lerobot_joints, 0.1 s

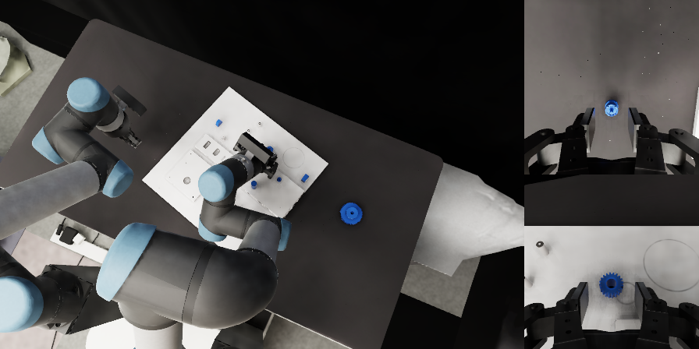R joints -173 -56 126 -197 -105 18, 585 -113 35, 62 -19 -76, -29 -96 0, 41. L joints -195 -78 126 -138 -90 2, 471 259 53, 0 0 -100, -30 -96 0, 30. Camera 269 -231 1130, 22 9 -97, 39 -92 0
{"right_j1.pos": -173.5, "right_j2.pos": -56.5, "right_j3.pos": 126.0, "right_j4.pos": -197.1, "right_j5.pos": -104.8, "right_j6.pos": 18.3, "right_grip.pos": 48, "left_j1.pos": -195.4, "left_j2.pos": -77.8, "left_j3.pos": 125.9, "left_j4.pos": -137.9, "left_j5.pos": -90.1, "left_j6.pos": 1.8, "left_grip.pos": 35}

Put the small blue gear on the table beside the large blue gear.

{"right_j1.pos": -173.6, "right_j2.pos": -55.9, "right_j3.pos": 125.6, "right_j4.pos": -197.6, "right_j5.pos": -104.7, "right_j6.pos": 18.3, "right_grip.pos": 48, "left_j1.pos": -195.4, "left_j2.pos": -77.8, "left_j3.pos": 125.9, "left_j4.pos": -137.9, "left_j5.pos": -90.1, "left_j6.pos": 1.8, "left_grip.pos": 35}
